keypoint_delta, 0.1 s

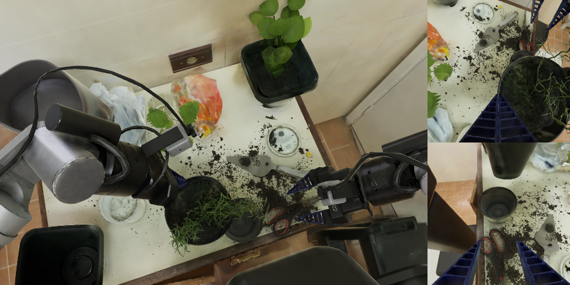R 183 718 97, -77 62 -18, -23 0 97, 57. L -61 638 134, 55 83 9, 48 -23 -85, 3. Camera 840, 0 95 32, 100 0 0

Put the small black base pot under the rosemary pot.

R499499500492500535508500467 L532501507498499489505498483
